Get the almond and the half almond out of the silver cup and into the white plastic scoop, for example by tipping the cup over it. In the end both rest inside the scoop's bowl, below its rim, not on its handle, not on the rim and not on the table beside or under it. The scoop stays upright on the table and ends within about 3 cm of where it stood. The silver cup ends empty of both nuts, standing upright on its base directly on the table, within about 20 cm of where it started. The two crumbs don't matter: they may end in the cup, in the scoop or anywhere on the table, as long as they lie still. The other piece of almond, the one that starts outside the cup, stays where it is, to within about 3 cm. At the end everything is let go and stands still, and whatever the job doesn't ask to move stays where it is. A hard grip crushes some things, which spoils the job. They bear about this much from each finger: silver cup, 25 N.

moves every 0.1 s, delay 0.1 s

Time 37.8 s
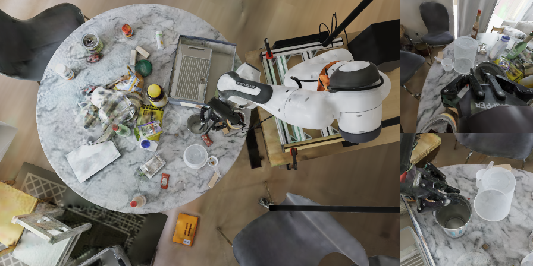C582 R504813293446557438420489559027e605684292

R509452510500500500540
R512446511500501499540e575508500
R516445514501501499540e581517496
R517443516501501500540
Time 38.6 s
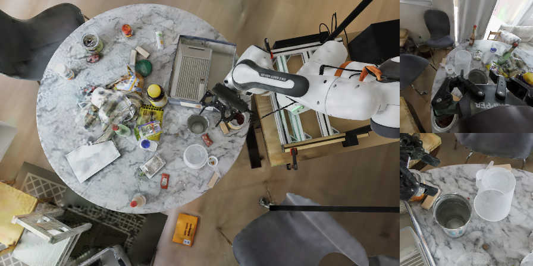C582 R508789300447558438420489559082e632686295

R505497499
R504497498
R503498498
R502498499
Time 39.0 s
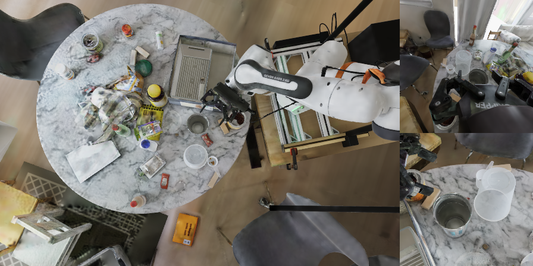C582 R509788300447557438420490559089e635688293

hold
hold
hold
hold
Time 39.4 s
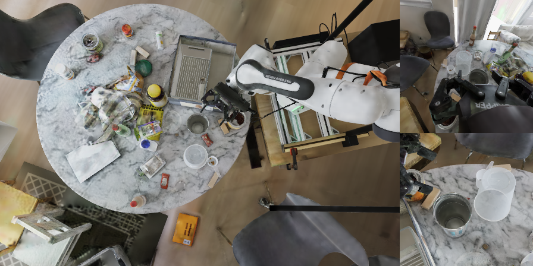C582 R510788300446557438420490560089e636689292

hold
hold
hold
hold
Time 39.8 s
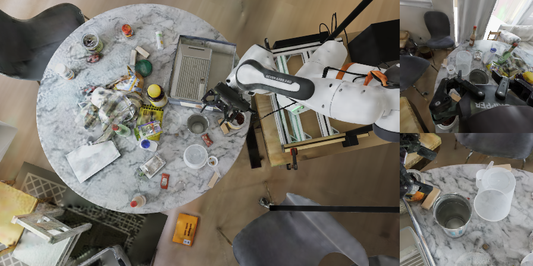C582 R510788299446557438420490560089e636689292

hold
hold
hold
hold
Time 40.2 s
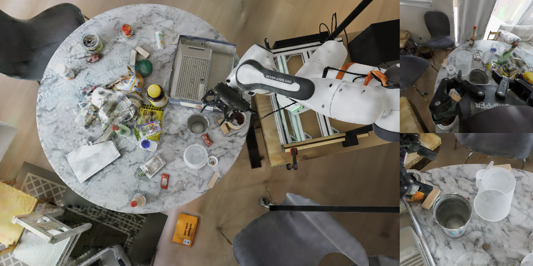C582 R510788299446557438420490560089e636689292

hold
hold
hold
hold
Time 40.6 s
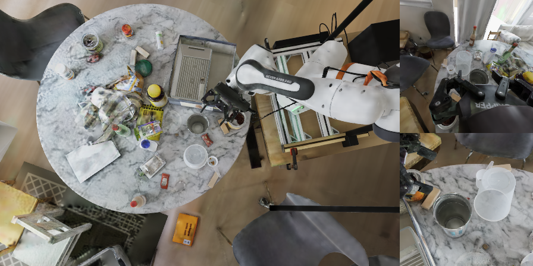C582 R510788299446557438420490560089e636689292

done
